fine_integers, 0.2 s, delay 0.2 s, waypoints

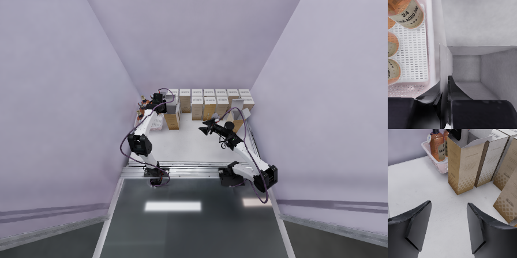R 265 -57 308, 49 87 -2, 87 -49 -2, 54. L 466 255 243, 74 1 -67, 0 -100 -1, 3. Camera -165 11 956, 53 -1 -85, 0 -100 1
26455,-5721,30825,-16001,-9142,-15567,5389,46593,25533,24321,-28672,-12,-12639,335

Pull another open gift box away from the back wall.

26493,-5718,30765,-16110,-9087,-15694,5264,46382,25630,26751,-28622,17,-12970,135
